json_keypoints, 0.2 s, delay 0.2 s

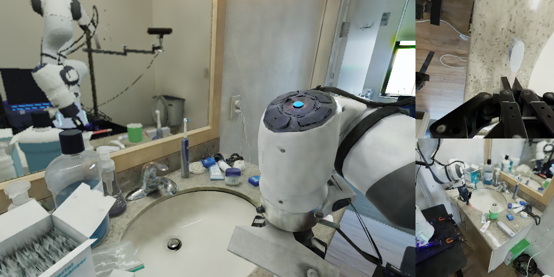R 367 94 51, 8 -36 -93, 97 25 -1, 7. Camera 239 441 409, 68 -65 -33, -68 -73 4
{"arm": {"points": [356.9, 136.3, 162.7, 353.3, 90.1, 51.1, 379.9, 96.9, 50.8]}}

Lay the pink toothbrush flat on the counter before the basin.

{"arm": {"points": [354.7, 142.7, 139.9, 354.3, 100.6, 27.0, 373.8, 105.6, 26.9]}}
